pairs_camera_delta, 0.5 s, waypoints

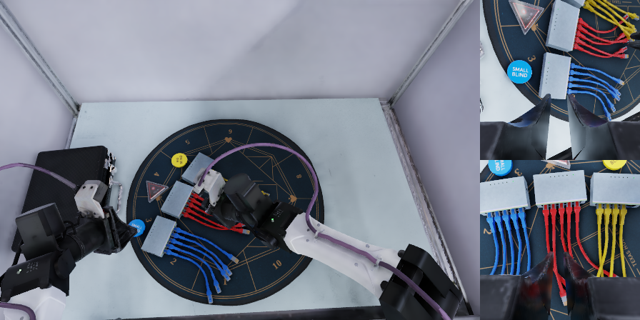R -70 128 755, -72 -4 69, 46 -78 43, 12. L -266 164 688, 36 -26 89, 92 -2 -38, 19. Camera 837, 2 -47 -88

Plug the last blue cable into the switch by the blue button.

R: position x=+14 y=-3 z=-8 rotation rx=+0.2 ry=+0.0 rz=+1.3 grip=-1 | L: position x=-6 y=-6 z=-6 rotation rx=+1.5 ry=-1.5 rz=-2.1 grip=+1
